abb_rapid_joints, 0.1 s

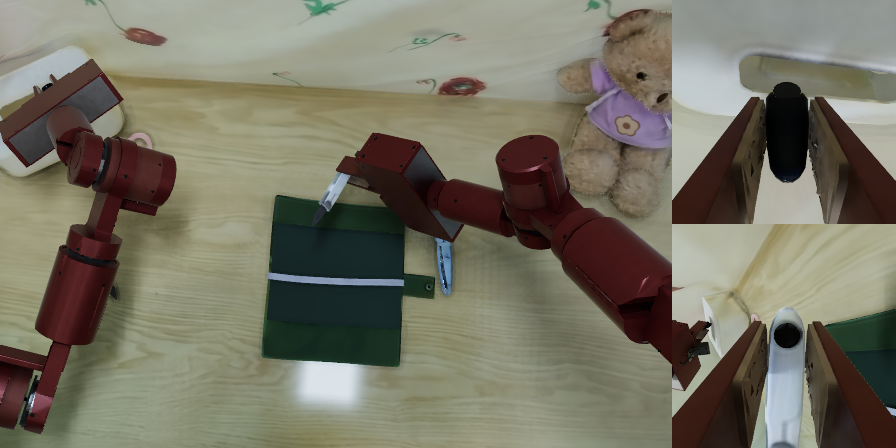R joints 23 106 105 47 -113 -27 164, 538 45 145, 29 71 -65, -35 -55 -76, 16. L joints 15 85 110 60 -163 84 125, 614 462 111, 50 49 -72, -70 72 1, 17. Camera 281 37 1106, 19 2 -98, 11 -99 0
T_ROB_R: MoveAbsJ [22.9,105.5,104.6,47.5,-113.3,-27.0,163.5], vmax, fine, tool0;
T_ROB_R: g_MoveTo 15.9;
T_ROB_L: MoveAbsJ [14.9,84.6,109.8,60.2,-162.8,84.1,125.4], vmax, fine, tool0;
T_ROB_L: g_MoveTo 17.3;

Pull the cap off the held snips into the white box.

T_ROB_R: MoveAbsJ [22.9,105.4,104.4,47.6,-113.5,-27.1,163.9], vmax, fine, tool0;
T_ROB_R: g_MoveTo 0.0;
T_ROB_L: MoveAbsJ [15.8,86.0,106.9,57.9,-160.1,81.2,126.1], vmax, fine, tool0;
T_ROB_L: g_MoveTo 30.1;
